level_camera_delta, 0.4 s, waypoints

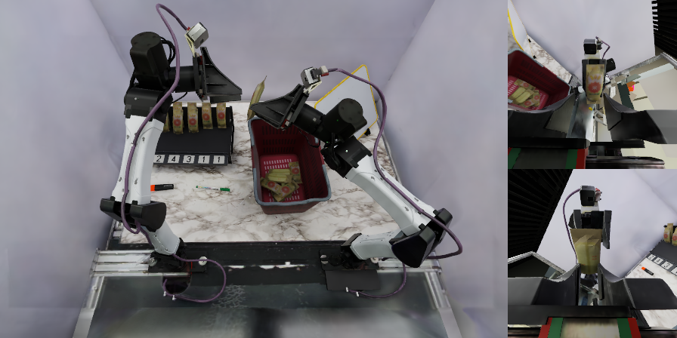R 10 443 424, -87 -31 38, -5 82 57, 31. L -43 428 459, 99 1 11, 7 -83 -56, 60. Camera 957, 0 87 50, 100 0 0

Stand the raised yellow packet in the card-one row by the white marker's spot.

R493517513495503499495 L504507510497501500501
